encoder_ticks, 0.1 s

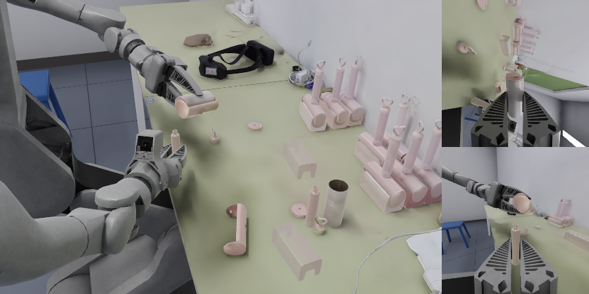R joints -93 -69 -54 -117 28 21 1, 328 13 76, 49 83 -27, 87 -50 4, 21. L joints 101 65 15 -99 -143 51 -10, 389 75 165, 37 -91 -17, 33 -4 94, 41. Camera 161 -839 677, 26 78 -57, 95 -31 0
985,1257,1431,721,2361,2286,2057,21,3193,2785,2220,917,420,2623,1937,41

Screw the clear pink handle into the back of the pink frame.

1027,1209,1450,620,2360,2122,2054,3,3193,2785,2220,917,420,2623,1937,25
